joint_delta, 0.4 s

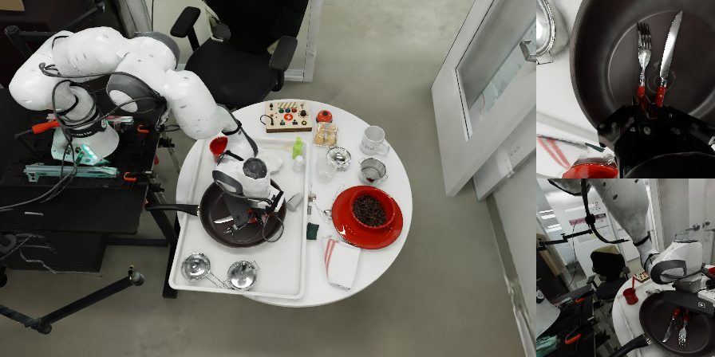R joints -19 60 -1 -104 4 164 -46, 557 -195 28, 1 1 -100, -40 92 0, 15. Camera 593 -792 1284, 0 52 -85, 100 0 0

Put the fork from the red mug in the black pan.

R506496495502498491507485
